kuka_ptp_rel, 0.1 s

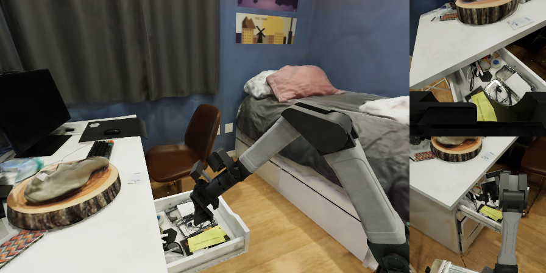R joints 24 125 72 4 -30 -18, 409 267 -13, 30 70 -65, 84 -52 -16, 73. Camera -74 463 497, 84 -39 -39, -43 -90 -2

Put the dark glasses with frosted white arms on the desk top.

PTP_REL {A1 0.39, A2 0.70, A3 -0.21, A4 0.83, A5 -0.32, A6 -0.20}
